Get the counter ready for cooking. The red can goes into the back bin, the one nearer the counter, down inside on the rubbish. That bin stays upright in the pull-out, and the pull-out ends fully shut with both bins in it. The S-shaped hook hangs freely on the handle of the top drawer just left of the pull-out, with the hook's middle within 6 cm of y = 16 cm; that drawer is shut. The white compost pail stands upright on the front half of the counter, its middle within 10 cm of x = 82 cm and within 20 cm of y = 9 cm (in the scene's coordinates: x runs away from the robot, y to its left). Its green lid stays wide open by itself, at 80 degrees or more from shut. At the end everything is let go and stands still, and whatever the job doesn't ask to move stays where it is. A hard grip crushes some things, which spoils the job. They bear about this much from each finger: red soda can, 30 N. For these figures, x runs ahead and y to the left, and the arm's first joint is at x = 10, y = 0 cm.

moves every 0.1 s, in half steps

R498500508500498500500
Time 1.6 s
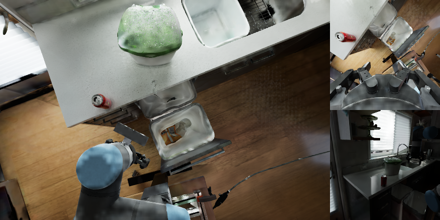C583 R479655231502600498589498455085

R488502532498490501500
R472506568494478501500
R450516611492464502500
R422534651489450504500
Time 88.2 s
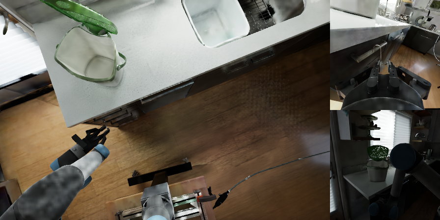C583 R425749253562545564578477441022

R490502524
R490504524
R492504523
R493504520
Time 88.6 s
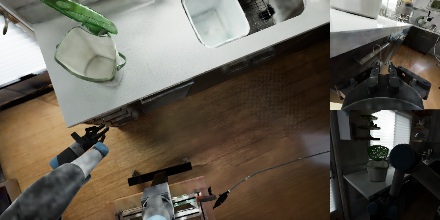C583 R424749255562545564577477441022

R494506517
R495508516
R496510514
R495510512
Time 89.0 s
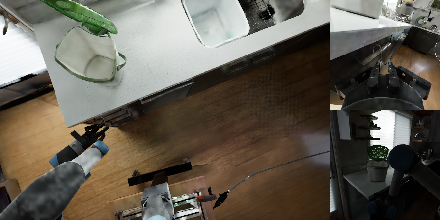C583 R423750257562545564577477441022

R498510508
R498510505
R500510504
R499510503
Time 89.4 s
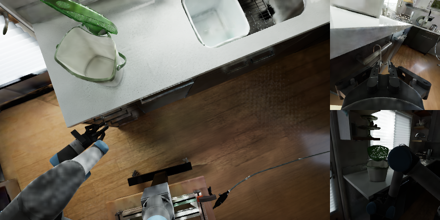C583 R423751258562545564577477441022

R499510503
R499510503
R501508502
R501508502
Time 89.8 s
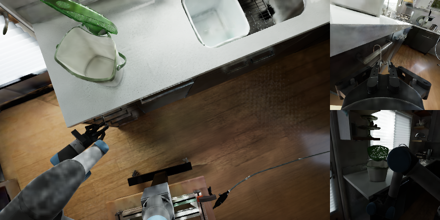C583 R423752258562545564577477441022

R503508501
R502508499
R502508499
R500508500
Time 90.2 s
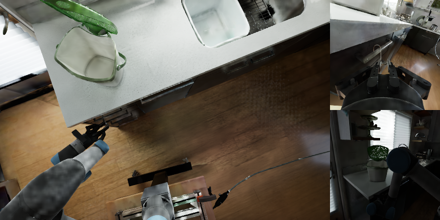C583 R423753258562545564577477441022

R500508500
R500508500
R500506500
R500504500
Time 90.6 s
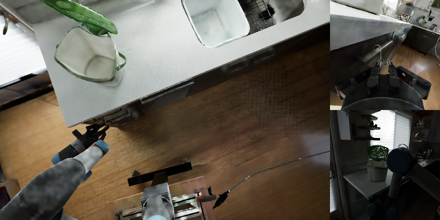C583 R423754258562545564577477441022

hold
hold
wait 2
R500500500500500500522
R500500500500500500522
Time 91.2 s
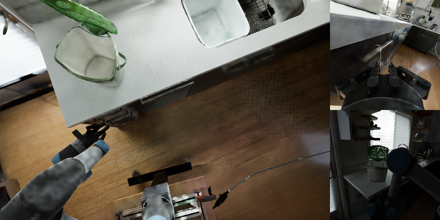C583 R423754258562545564577477441022

R500500500500500500522
R500500500500500500522
R500500500500500500515
hold
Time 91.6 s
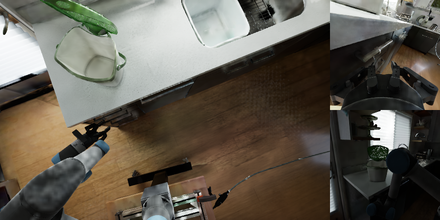C583 R423754258562545564577477441044

hold
hold
hold
hold
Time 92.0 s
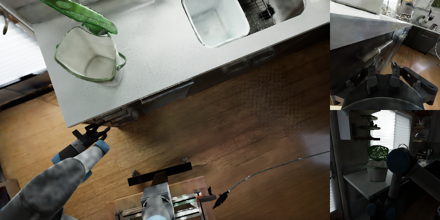C583 R423754258562545564577477441043

hold
hold
hold
R495496491
R488490484
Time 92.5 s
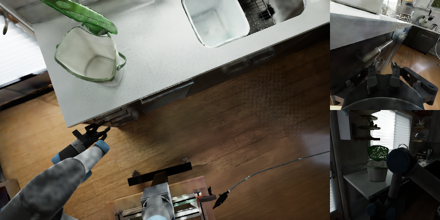C583 R423754258562545564577477441043

R485486477
R480480472
R482482476
R484478475498498501500
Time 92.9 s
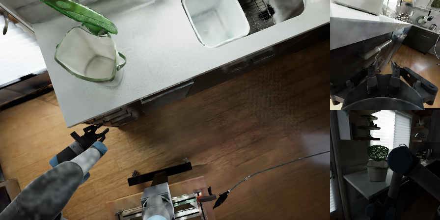C583 R421753255562545564577477441043

R484476472498496501500
R486472471497492502500
R490468469497490502500
R492464470497488502500
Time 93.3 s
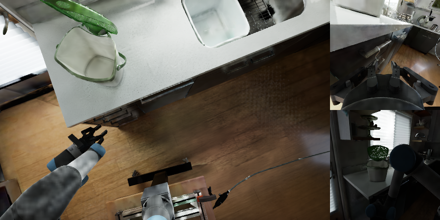C583 R420750252561546565579477443043

R492462470497488502500
R493460472497488502500
R493460472495486503500
R494468478497490502500
